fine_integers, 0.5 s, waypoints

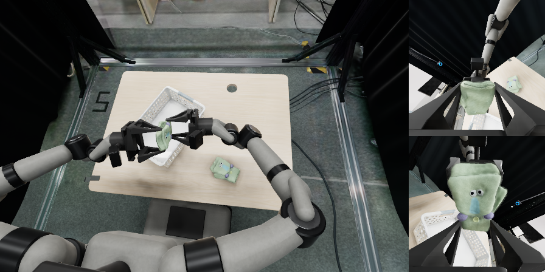R 417 -14 218, -14 99 1, 66 8 74, 54. L 355 -9 271, 12 -99 0, -69 -8 -72, 63. Base. Camera 174 -214 801, 36 14 -92, 13 -99 -10
41663,-1410,21829,-5435,-17828,-17140,5431,35463,-895,27135,8399,-17646,18528,6312,0,0,0

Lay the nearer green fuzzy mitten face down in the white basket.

41663,-1410,21829,-5435,-17828,-17140,8976,35456,-950,27264,8390,-17633,18531,2174,0,0,1
